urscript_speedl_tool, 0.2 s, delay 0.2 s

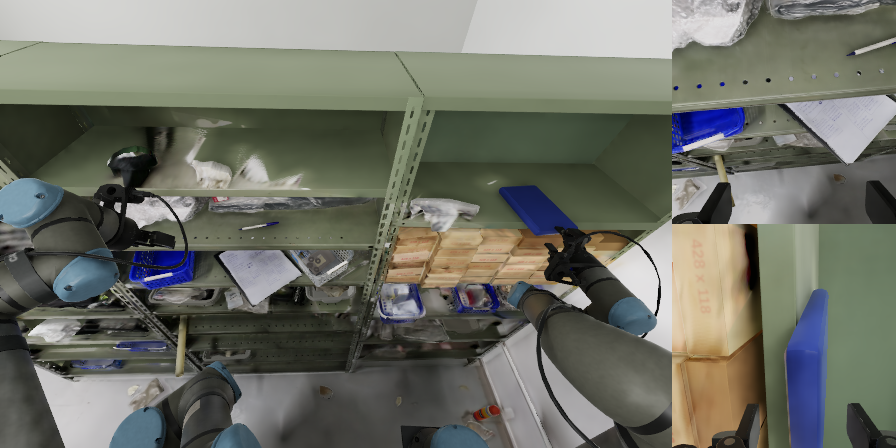R 697 613 562, 9 19 98, 2 -98 19, 60. L -446 550 451, 3 87 49, 100 0 -5, 88. Camera 1361, 2 72 70, 100 -3 0

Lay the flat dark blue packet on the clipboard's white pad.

speedl(in_tool([0.002, 0.004, 0.048, -0.20, -0.01, 0.00]), a=5) # right
rq_move(81) # right
speedl(in_tool([0.000, 0.000, 0.000, 0.00, 0.00, 0.00]), a=5) # left
rq_move(0) # left
